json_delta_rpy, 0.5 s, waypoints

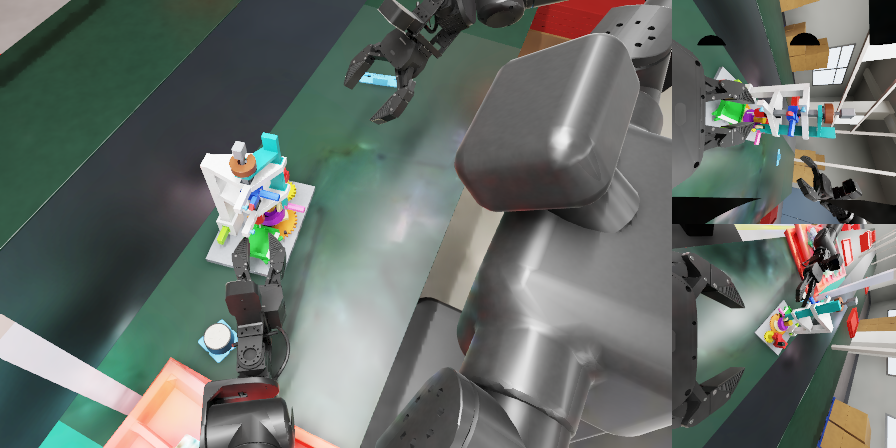R 398 -317 190, 40 57 -71, 82 -57 0, 108. L 432 11 117, 57 -79 -21, -81 -59 0, 38. Camera 101 321 886, 25 -46 -85, -88 -47 0

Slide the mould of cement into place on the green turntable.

{"right": {"position": {"x": 0.1, "y": 0.0, "z": 0.1}}, "left": {"position": {"x": -6.8, "y": 4.6, "z": 2.0}, "rotation": {"roll": -0.4, "pitch": -0.2, "yaw": 1.4}, "grip": 0.36}}
